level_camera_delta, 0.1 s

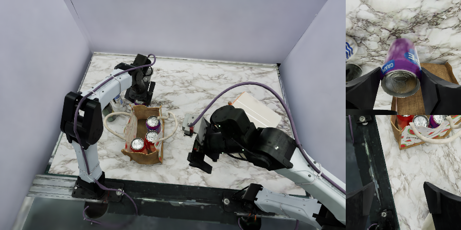R 79 590 197, -70 68 20, 27 1 96, 88. L -137 765 493, 6 95 30, 97 1 -22, 66. Camera 855, 1 88 48, 100 -2 0

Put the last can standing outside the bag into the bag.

R500500500500500500501 L500497503501500499458
